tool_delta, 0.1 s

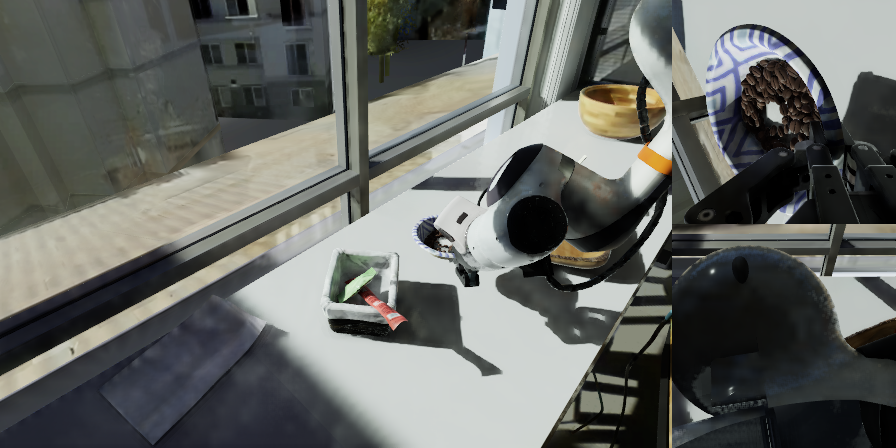R 216 520 628, -3 71 70, 3 70 -71, 12. Camera 641, -3 56 83, 100 5 0

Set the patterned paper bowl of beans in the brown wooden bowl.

R519481499500503503500
